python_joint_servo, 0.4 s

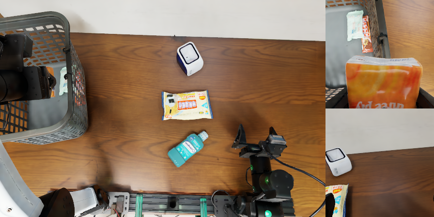R joints -5 1 0 -4 -1 3, 243 -265 188, 99 -6 -9, -6 -100 -3, 97. L joints 23 88 121 -94 12 15, 287 335 389, 51 0 -86, 7 -100 4, 54. Camera 69 44 819, 35 0 -94, 3 -100 1
right.servo_j([-0.091, 0.022, 0.004, -0.074, -0.022, 0.045])
right.gripper.move(0.097)
left.servo_j([0.409, 1.542, 2.111, -1.649, 0.211, 0.266])
left.gripper.move(0.054)

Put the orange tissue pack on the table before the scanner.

left.servo_j([0.146, 1.442, 1.974, -1.635, 0.074, 0.061])
left.gripper.move(0.050)
